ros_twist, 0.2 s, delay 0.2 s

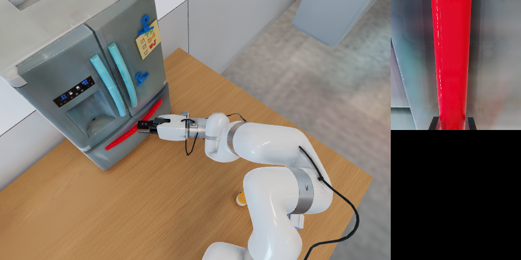R 557 -176 162, 76 65 0, 0 0 -100, 21. Camera 158 -2 952, 29 -33 -90, -74 -68 1

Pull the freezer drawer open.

twist: {linear: {x: -0.141, y: -0.002, z: -0.002}, angular: {x: 0.00, y: 0.00, z: 0.00}}
gripper: {position: 0.000}
